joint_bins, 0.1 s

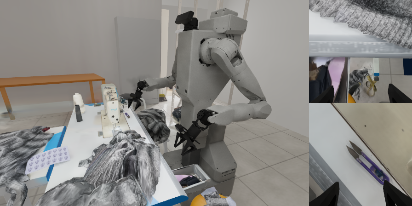R joints 12 -44 12 121 0 -50 32, 463 -221 60, 51 33 -79, 74 -63 22, 57. L joints -39 15 19 -130 18 53 6, 344 380 46, 66 2 -75, 2 -100 -1, 68. Camera 684 955 537, -32 -88 -34, -94 34 0

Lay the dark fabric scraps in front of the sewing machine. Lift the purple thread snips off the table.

115 120 140 124 131 128 140 142 123 144 128 131 154 128 112 178
